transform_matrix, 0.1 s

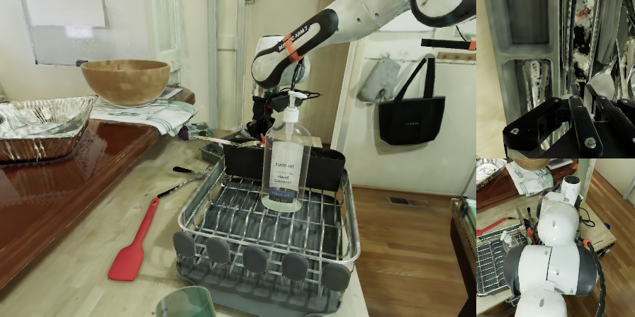R 697 -260 55, 4 3 -100, 27 96 4, 11. Camera 384 611 454, 37 -82 -45, -91 -42 3
matrix: -0.961 0.273 0.039 0.697 0.274 0.961 0.031 -0.260 -0.029 0.040 -0.999 0.055; gripper: 0.011

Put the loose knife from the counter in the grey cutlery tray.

matrix: -0.964 0.265 0.031 0.699 0.265 0.964 -0.006 -0.266 -0.031 0.002 -1.000 0.065; gripper: 0.000
